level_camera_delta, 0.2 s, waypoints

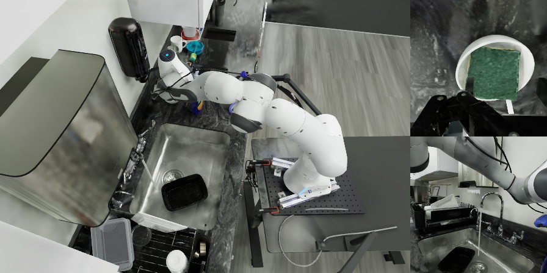R -195 982 978, -10 94 33, -98 -14 13, 76. Camera 1081, 0 83 56, 100 0 0

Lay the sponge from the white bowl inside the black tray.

R503501511500510501501
